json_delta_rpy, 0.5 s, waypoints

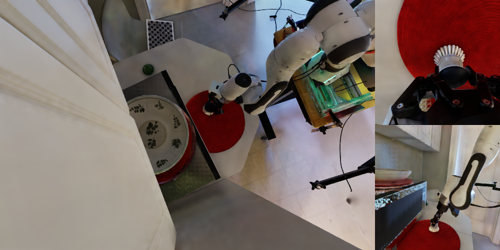R 621 -30 61, 33 -1 -94, 3 100 0, 55. Camera 842 193 1249, -5 -14 -99, -94 35 0

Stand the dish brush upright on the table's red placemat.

{"arm": {"position": {"x": 2.5, "y": 0.8, "z": -0.2}, "rotation": {"roll": -0.2, "pitch": -0.4, "yaw": 0.0}, "grip": 0.51}}
